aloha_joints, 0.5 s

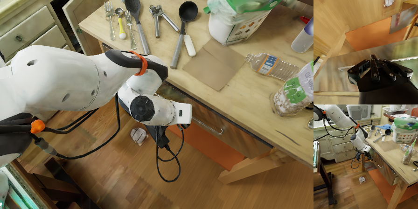R joints -35 54 18 -98 65 188 -82, 659 -310 87, 52 -13 -84, 24 97 0, 0. Camera 333 -448 850, 34 30 -89, 65 -76 0
[-0.607, 0.942, 0.310, -1.716, 1.138, 3.274, -1.426, 0.00]

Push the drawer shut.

[-0.463, 0.981, 0.163, -1.611, 1.099, 3.197, -1.281, 0.00]
